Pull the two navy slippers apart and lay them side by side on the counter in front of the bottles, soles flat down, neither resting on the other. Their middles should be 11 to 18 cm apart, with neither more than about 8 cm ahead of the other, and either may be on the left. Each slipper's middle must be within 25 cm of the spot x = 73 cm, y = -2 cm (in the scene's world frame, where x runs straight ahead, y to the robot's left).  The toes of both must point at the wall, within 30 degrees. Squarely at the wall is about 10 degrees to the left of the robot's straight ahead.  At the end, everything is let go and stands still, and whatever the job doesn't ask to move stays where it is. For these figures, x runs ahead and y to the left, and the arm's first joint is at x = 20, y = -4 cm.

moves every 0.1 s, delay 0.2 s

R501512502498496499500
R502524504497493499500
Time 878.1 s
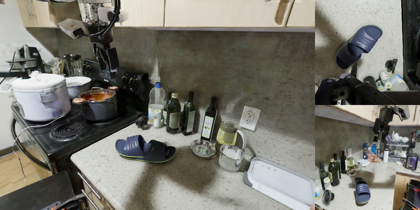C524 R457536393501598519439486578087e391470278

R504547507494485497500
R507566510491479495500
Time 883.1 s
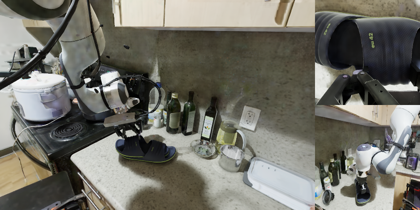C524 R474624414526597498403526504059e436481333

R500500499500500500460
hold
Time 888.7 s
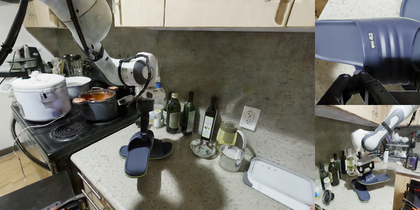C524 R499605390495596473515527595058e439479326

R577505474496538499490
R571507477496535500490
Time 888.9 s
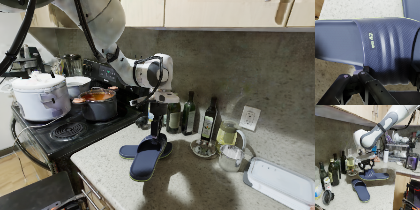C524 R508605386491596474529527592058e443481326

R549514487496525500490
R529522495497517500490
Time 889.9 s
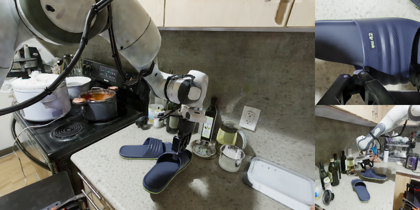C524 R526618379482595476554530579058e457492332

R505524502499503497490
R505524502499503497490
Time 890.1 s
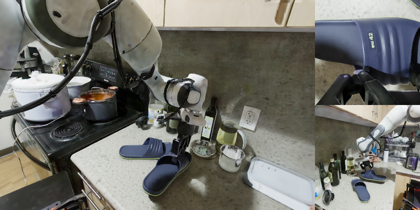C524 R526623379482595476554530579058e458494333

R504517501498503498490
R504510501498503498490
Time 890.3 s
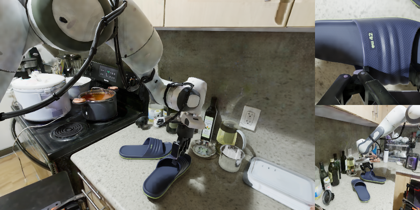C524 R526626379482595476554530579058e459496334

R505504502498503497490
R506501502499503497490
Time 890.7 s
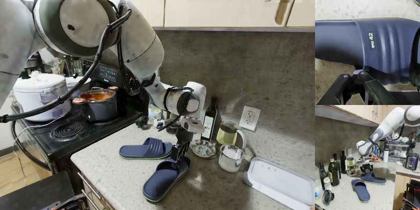C524 R526628380482595476555530578058e459497334

R503502500
R502502499
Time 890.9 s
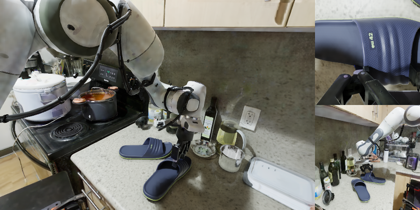C524 R526627380483595476556530577058e459497335

R501502499
hold
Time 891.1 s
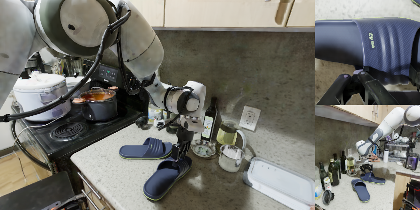C524 R527628380483595475557530577058e459497335

hold
hold
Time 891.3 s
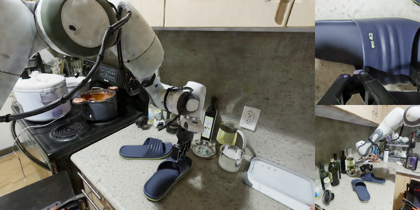C524 R527628380483595475557530577058e459497335

hold
R500499500500500500529
R500499500500500500529
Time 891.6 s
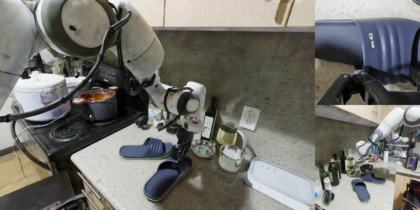C524 R527628380483595475557530577058e459497335

R500499500500500500529
R499499500500500500522
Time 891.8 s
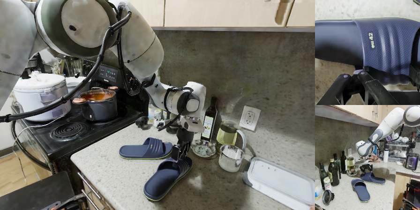C524 R527628380483595475557530577069e459497335

R499500499500500500514
R499500499500500500505
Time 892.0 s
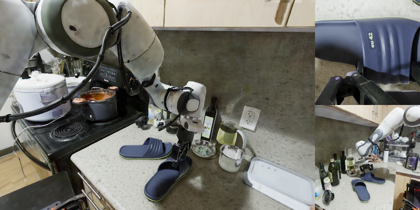C524 R527628380483595475557530577082e459497335

hold
hold
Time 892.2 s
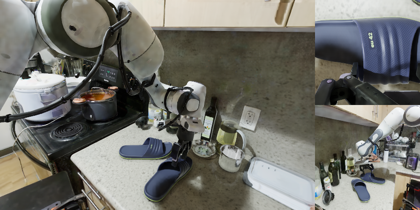C524 R527628380483595475557530577087e459497335

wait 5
R501488502
R502477505
R499458515500506500500
R494441525500512500500
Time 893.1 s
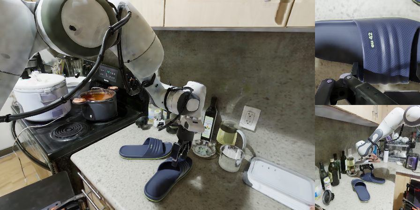C524 R527627380484596476557529577087e459497335

R480443540501526500500
R468451550502537499500
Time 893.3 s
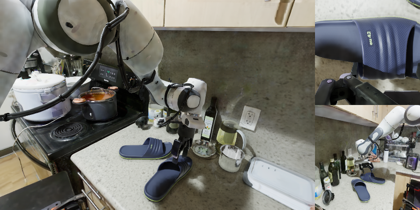C524 R527619384483596478563528573087e457494334

R459470555502544499500
R455485556502547499500
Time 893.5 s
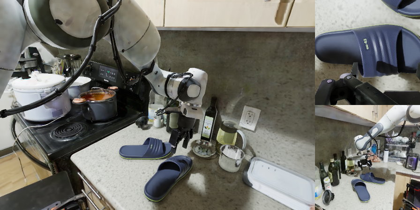C524 R524612390481596482572526564087e455493334

R458496551501546499500
R462501547501544498500
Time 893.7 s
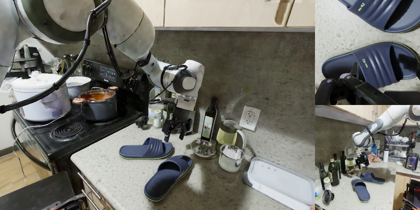C524 R518609400478597488585525546087e452491335

R471502535501535498500
R478500525501527498500
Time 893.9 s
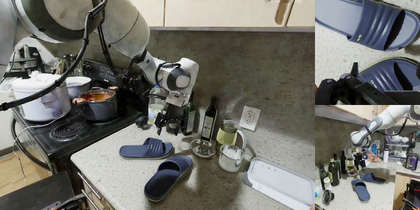C524 R510610409477597495595524521087e449491337

R488498513501517499500
R495496504501510499500
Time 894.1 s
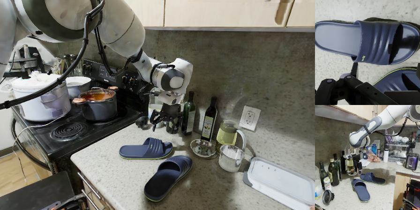C524 R507610414477597498597523509087e448491338

R498496500501505500500
R499496498501503500500
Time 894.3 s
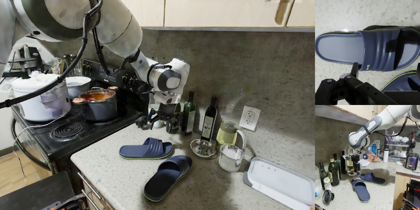C524 R506610414478597498597522505087e448491338

R499496499
R498497499
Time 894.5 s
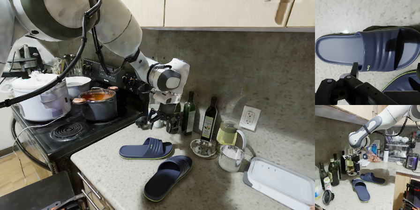C524 R507610414478597499597522504087e447490338

R498497500
R498498500
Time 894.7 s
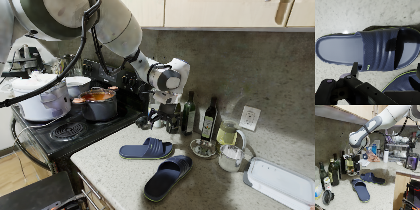C524 R506610414478597499597522503087e447490338

hold
hold
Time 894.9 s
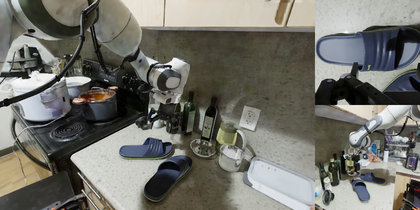C524 R506609414478597500597522503087e447490338

hold
hold
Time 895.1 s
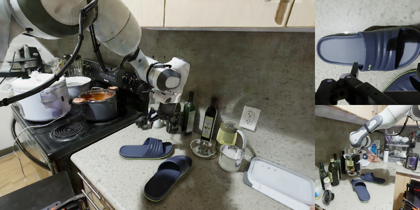C524 R506609414478597500597522503087e447489338

hold
R497514500
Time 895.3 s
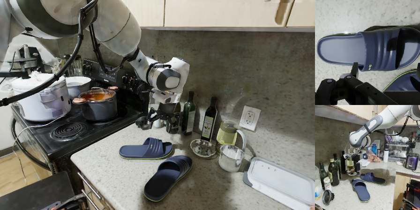C524 R506609414478597500597522503087e447489338

R493527500500498500500
R490540500
R489549501499497500500
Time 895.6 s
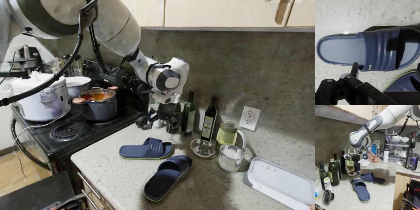C524 R505611414478598500598522503087e447490338

R490547502500497501500
R493542503500497501500
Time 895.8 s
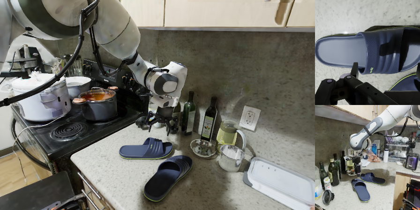C524 R503619413478598499598522503087e447491340

R497527504501497501500
R499515504501497501500
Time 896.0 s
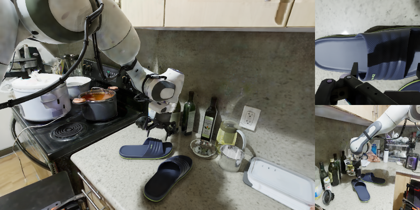C524 R501624413478598498598522502087e448493342

R500506505502497501500
R501503505502497501500
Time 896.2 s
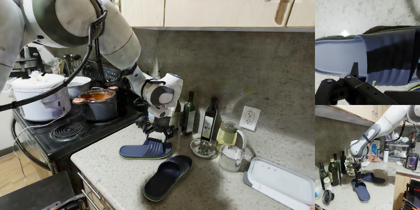C524 R501626413478598498598522502087e448494342

R501502505502497501500
R500503505502496501500
